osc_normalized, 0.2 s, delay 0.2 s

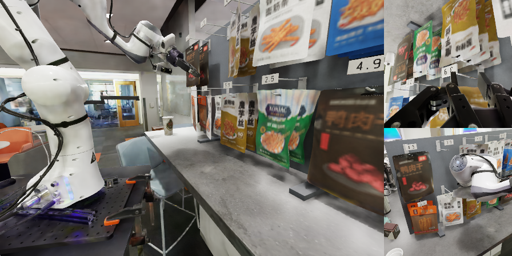R 446 227 401, 67 -40 -63, 52 85 0, 34. Camera 316 -531 291, 13 97 -19, 99 -14 -3

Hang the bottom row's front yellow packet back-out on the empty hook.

[0.133, -0.037, -0.103, -0.004, -0.012, 0.003, -0.36]
